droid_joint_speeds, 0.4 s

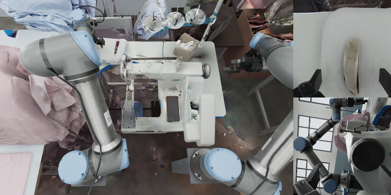R joints -118 -136 -79 -145 152 -101, 486 -428 225, 0 100 0, 17 0 -99, 87. L joints -75 -136 -84 -40 87 17, 763 337 58, 18 0 -98, -5 -100 -1, 87. Camera -14 11 997, 39 -1 -92, -2 -100 0

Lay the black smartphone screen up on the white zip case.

[0.00, 0.00, 0.00, 0.00, 0.00, 0.00, 0.00, -0.02, 0.33, -0.03, -0.29, 0.01, 0.07, 0.00]
